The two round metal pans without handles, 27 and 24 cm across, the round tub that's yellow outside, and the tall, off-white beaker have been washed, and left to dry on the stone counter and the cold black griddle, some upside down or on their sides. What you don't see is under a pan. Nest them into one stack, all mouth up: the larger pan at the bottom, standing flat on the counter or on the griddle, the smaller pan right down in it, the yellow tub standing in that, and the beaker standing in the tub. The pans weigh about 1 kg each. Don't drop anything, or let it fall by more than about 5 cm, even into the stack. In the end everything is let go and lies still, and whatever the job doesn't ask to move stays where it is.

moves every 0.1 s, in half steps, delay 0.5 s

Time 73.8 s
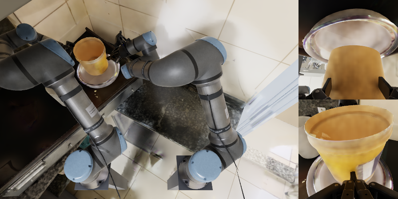C560 R434699438416554507508500600000 L396700440582557495507500600088

R496520498 L507528496
R496518498 L507526496
R496516498497498503500 L506524497
R496516498 L506524497496500498500
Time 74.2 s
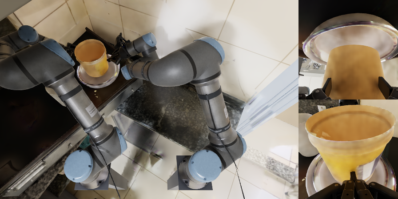C560 R434704438417555505508502600000 L396704440582557494506502600088

R496516498 L506522497
R496516498497500503500 L506522497
R496514498 L506520497496500501500
R496512498 L506518497
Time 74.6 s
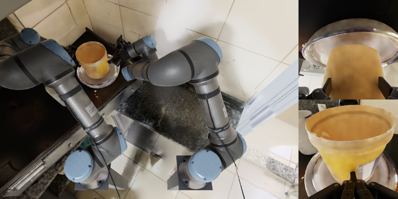C560 R434707438417555504508504600000 L396708440582557493506504600088

R496510498 L506516497
R496510498 L506516497
R496508498499498501500 L507514499496502498500
R496506498 L509514497
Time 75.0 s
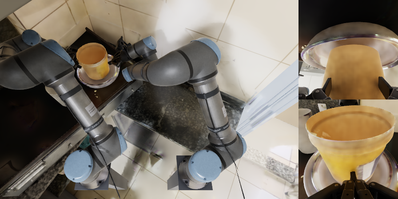C560 R434709438416554504507505600000 L396710440582556492506505600088

R496506498 L507512499
R496504498 L506508497
R496504498 L506508497
R496504498 L506508497
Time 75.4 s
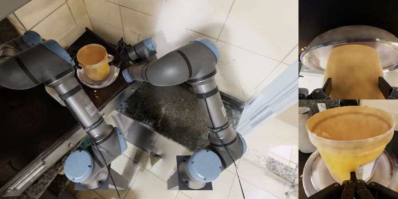C560 R434711438416554503508506600000 L396712440582557492506506600088

R496504498500500500500 L506508497
R496502498 L506508497
R496502498 L506508497
R496504498 L506510497497500500500
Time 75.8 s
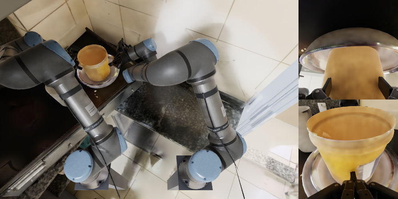C560 R434712437416554503507507600000 L396713440582557491506507600088

R496506498499500501500 L507510496
R496506498 L507510496
R496504498 L507508496
R496500498 L506506497
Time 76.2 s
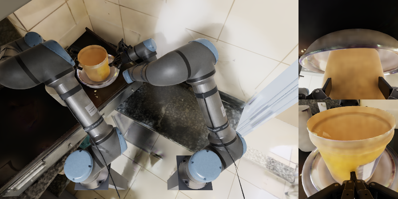C560 R434713437416554503507507599000 L396714440582557491507507600088

R496500498 L506504497
R496498498 L506502497
R496498498 L506502497
R496498498 L506502497
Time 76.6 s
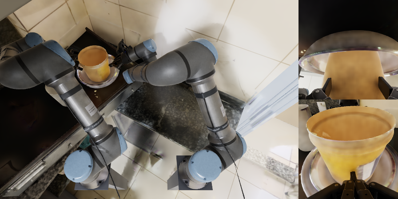C560 R434714437416554503508507599000 L396715440582557491506507600088

R496498498 L506502497
R496498498 L506502497
R496498498 L506500497
R496498498 L506500497
R496498498 L506500497
R496498498 L506500497
R496498498 L506500497
R496498498 L506500497
R499498499 L501500499
R504498499 L497500497
R509498497 L493500498
R514498498 L489500500
R517498498 L483500499
R518496499 L480500499
R518484499 L477490499
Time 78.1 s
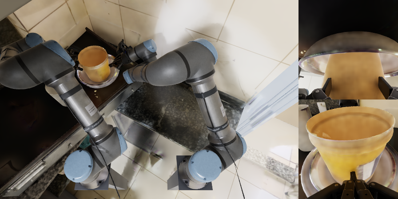C560 R434714437416554502508508599000 L396716439582557491506508600088

R520474498 L477478499
R518470499 L480476499
R518464499 L480468499
R518460499 L480464499
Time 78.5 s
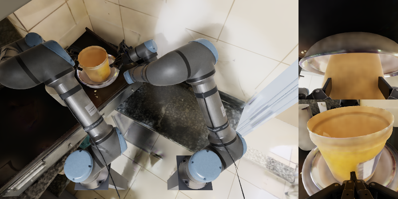C560 R435715437416554502508508599000 L395716440582556490507508599087

R518460499 L480464499
R518458499 L480460499
R520456498 L480458499
R518458499 L480460499
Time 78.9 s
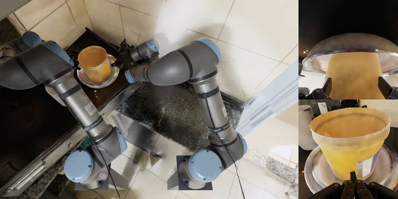C560 R438712437416554502508508599000 L393713440582556490507508599087

R518456499 L480458499
R518454499 L479456501
R517458498 L480458499
R513468499 L485468498
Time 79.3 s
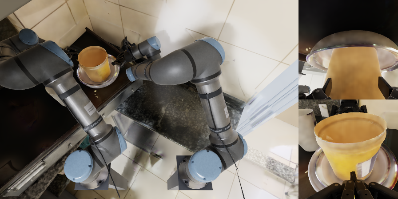C560 R440708437416554502508508599000 L391710440582556490507508599087

R510478499 L489478500
R506486500 L493486498
R503490500 L496490498
R501492499 L496494498
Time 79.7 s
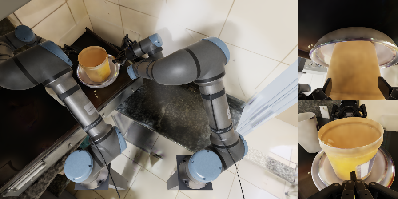C560 R442703437416554502508508599000 L389705440582556490507508599087

R500494500 L497494497
R500494500 L499496499
hold
hold
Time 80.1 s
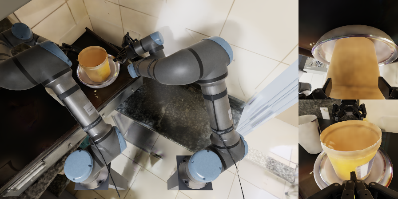C560 R443701437416554502508508599000 L388703440582556490507508599087

hold
hold
hold
hold
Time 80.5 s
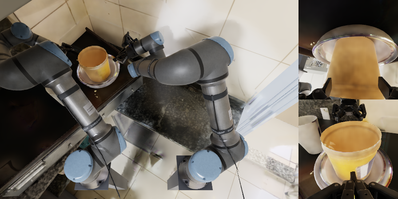C560 R443700437416554502507508599000 L387702440582556490507508599087

L499498496499500501500
L499492484497498508500
L498480466494496517500
L496468443489492529500
L494456418486488541500
L494450394483482552500
L493446372482476563500
L494446355482468572500
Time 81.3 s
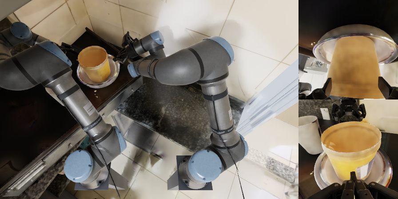C560 R443700437416554502507507599000 L387701439581558490506509599087

L493450340483458579500
L493454331486450582500
L493462326490442583500
L493472326494438582500
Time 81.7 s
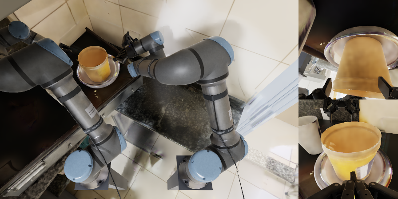C560 R443700437416554502507507599000 L387696429570570490499515599087

L493480329500434579500
L494488336506434574500
L495496351510436567500
L496500370512442557500
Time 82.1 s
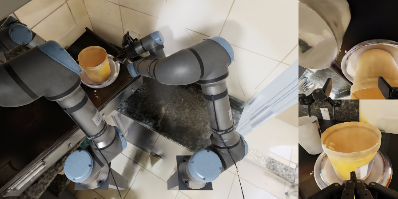C560 R443700437416554502507507599000 L386690410545589494477518596087

L497504394511452547500
L498504422509464533500
L499504449506476521500
L500502470504486513500
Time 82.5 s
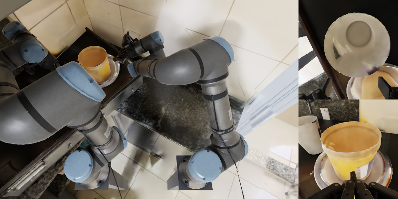C560 R443700437416554502507507599000 L385687390514599502448506585087

L499502484503492506500
L499502493
hold
hold
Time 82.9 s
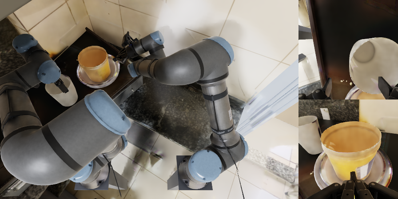C560 R443700437416554502507507599000 L385687378495600507433491574087

hold
hold
hold
L500510506500500500460
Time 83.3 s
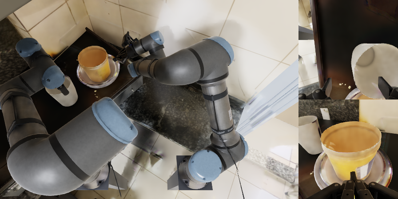C560 R443700437416554502507507599000 L385687376492599508431489572087

L500520508500502500460
L498532510500502500460
L500538511
L500532508500500500463
L498532507500500500477
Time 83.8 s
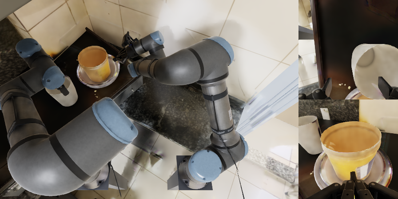C560 R443700437416554502507507599000 L385688376492599508431488571087

L498530504500500500491
L498530504500500500494
L500530503
L500528503
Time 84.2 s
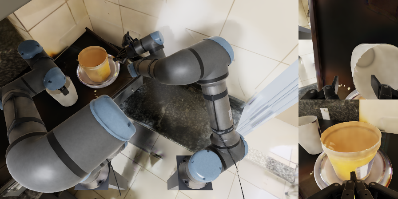C560 R443700437416554502507507599000 L384691377492599509431488572051

L500526503
L500524503
L500518503500500500460
L500512503500500500460
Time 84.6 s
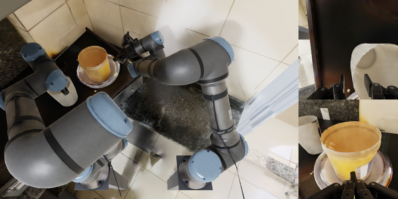C560 R443700437416554502507507599000 L384695377492599509431488571041

L500508500500500500460
L500504500
L500502500499502499467
L500502500499502499481
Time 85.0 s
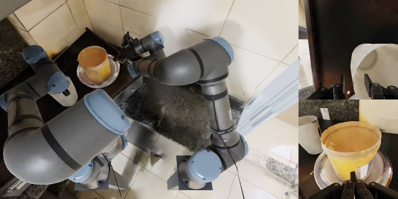C560 R443700437416554502507507599000 L384698377492599509431488571041

L501500501499502499493
L500500500499500499493
L500500500500500500493
hold
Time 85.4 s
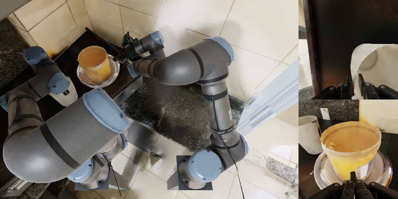C560 R443700437416554502507507599000 L384698378492599509431488571007

hold
hold
hold
L501490499
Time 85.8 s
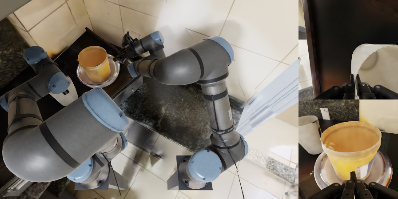C560 R443700437416554502507507599000 L384699378492599509431488572007

L501478499
L501468499
L500458500
L499464501
L499472501
L499482501
L499488501
L499492501
L500496500
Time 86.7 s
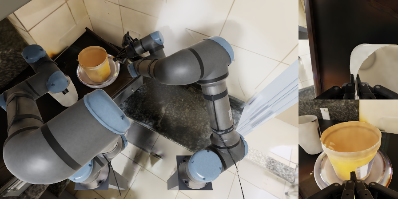C560 R443700437416554502507507599000 L384695377492599508431489572006

hold
hold
hold
hold
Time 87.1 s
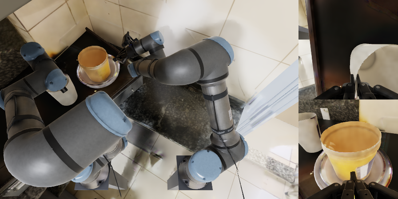C560 R443700437416554502507507599000 L384693378492599508431488572006

hold
hold
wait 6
L501488504
L503476506
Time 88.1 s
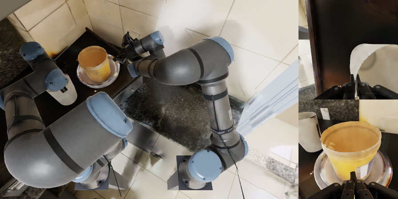C560 R443700437416554502507507599000 L384693377492599509431488572006

L504464507500502500494
L505454509
L505450509500504500494
L504458507
L504458507
L504458507501504501494
L505454509
L505450509501504501494
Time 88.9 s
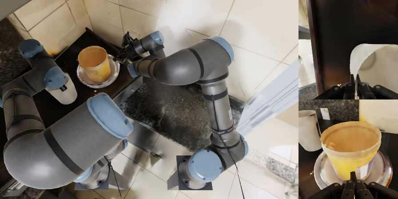C560 R443700437416554502507507599000 L385689378492599508432489572006

L505448509
L504458507
L504458507501504501494
L504458507
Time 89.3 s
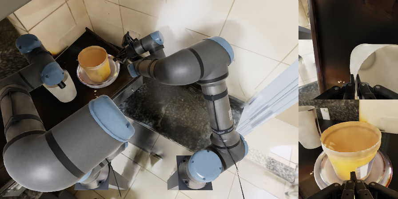C560 R443700437416554502507507599000 L385685379492599508433489573006

L505454509501506501494
L507450507
L508448509
L507458507
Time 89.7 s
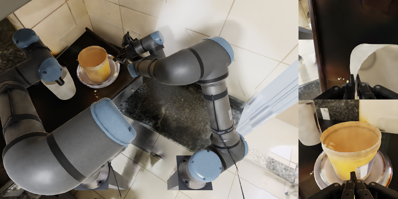C560 R443700437416554502507507599000 L386679380492599509434488574006

L505458509500504500494
L505458509
L505454509
L507452510501504501494
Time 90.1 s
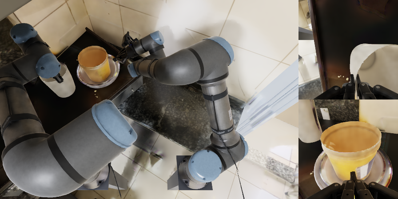C560 R443700437416554502507507599000 L387674381492599509435488575006

L507452510
L508452512501504501494
L509450513501506501494
L511450515
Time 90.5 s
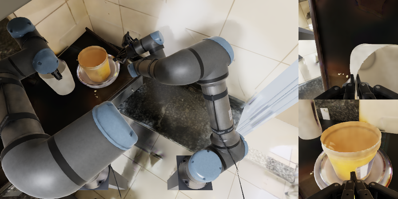C560 R443700437416554502507507599000 L387670382492599509436488576006

L512450516
L511458515
L512462516501504499494
L515462519
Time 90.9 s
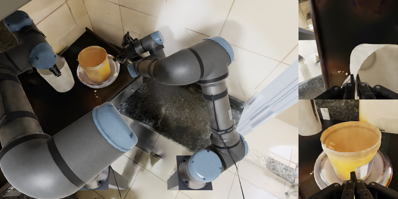C560 R443700437416554502507507599000 L388664383492599510437487577006

L516462520501506499494
L519462523
L522462526
L523464528501506501494
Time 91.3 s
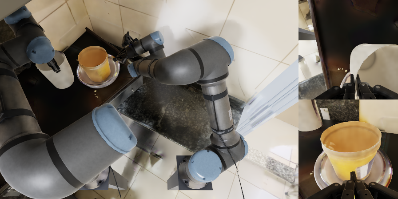C560 R443700437416554502507507599000 L390659385492599510439487578006

L524466529
L524470529
L526474531501504501494
L527478532500504500494
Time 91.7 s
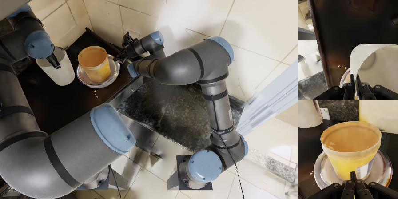C560 R443700437416554502507507599000 L392655387493599511440487579006

L527480535
L528480536500506500494
L530484538
L530488538
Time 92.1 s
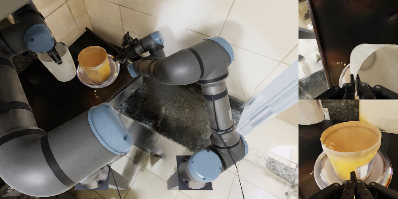C560 R443700437416554502507507599000 L394652390492599511442487580006

L531490539501504501494
L531492539
L529494534501504501494
L527494535
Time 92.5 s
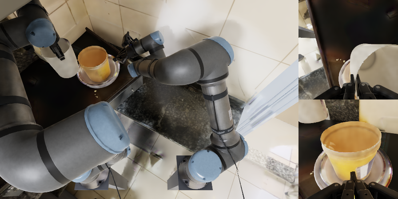C560 R443700437416554502507507599000 L398649395493599511444487582006

L527496535
L528496536500504500494
L530496538
L527496535500504500494
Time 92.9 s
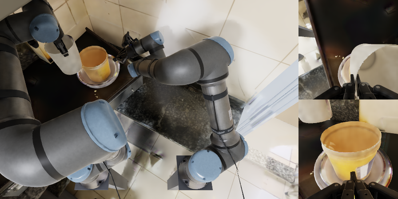C560 R443700437416554502507507599000 L402648399493599511445486582006

L528496536
L528498536503504500494
L530498538
L530498538503504500494
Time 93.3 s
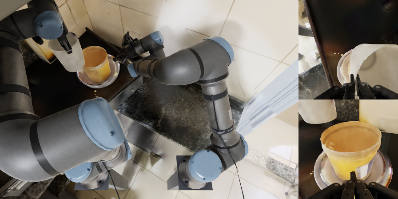C560 R443700437416554502507507599000 L405648403493599512446486583006

L528496536
L528496536
L527496535500504500494
L526496533
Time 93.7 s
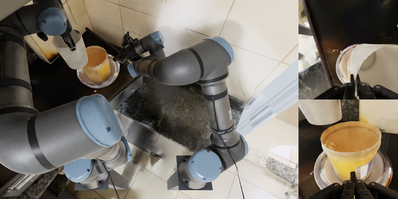C560 R443700437416554502507507599000 L408648407493599512447486584006

L524498532
L523498528500504500494
L522498526
L518498522
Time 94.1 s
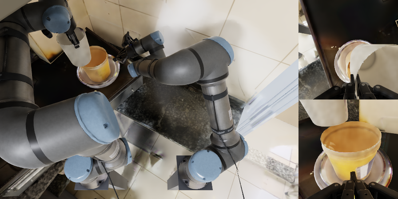C560 R443700437416554502507507599000 L412648412493599513449486585006

L516498520
L515498519
L514498517
L512496516501502501494
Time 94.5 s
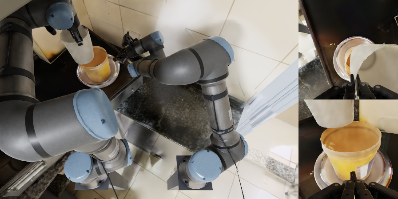C560 R443700437416554502507507599000 L415648415493599512450486585006

L511496515
L511496515
L508496514
L507498513
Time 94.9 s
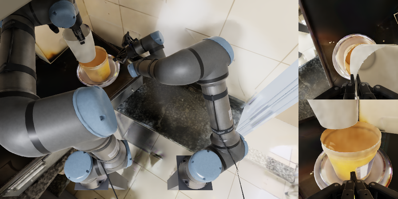C560 R443700437416554502507507599000 L417648418493599512451486586006

L508498512
L507498510
L505496509
L505496509
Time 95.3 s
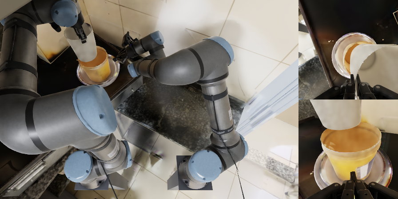C560 R443700437416554502507507599000 L418648419493599513451486586006

L505496509
L505496509
L504498507
L504498507500502500494
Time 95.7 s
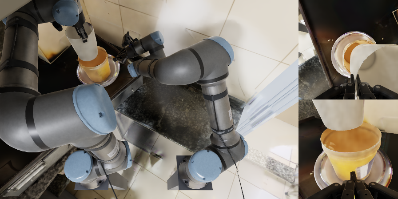C560 R443700437416554502507507599000 L419648420493599513451485586006

L504498507
L504498507
L505498506
L505498506
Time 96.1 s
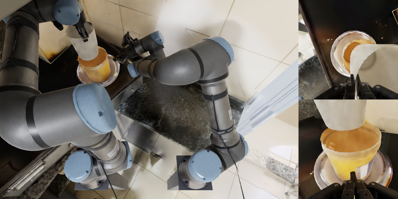C560 R443700437416554502507507599000 L420648421493599513451485586006

L504498504
L503498503
L503496503
L500496503
